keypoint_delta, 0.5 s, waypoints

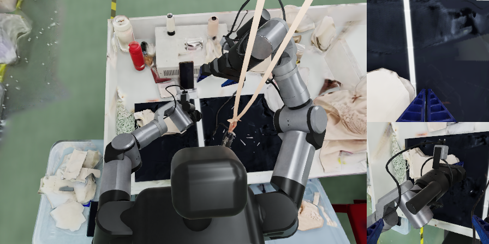R 87 793 497, -49 86 13, 87 48 10, 103. L 31 1189 537, 24 88 41, 96 -26 1, 5. Camera 1214, -1 92 40, 100 2 0

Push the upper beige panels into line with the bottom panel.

R499500499501500502502499502 L490501497495502499504499499
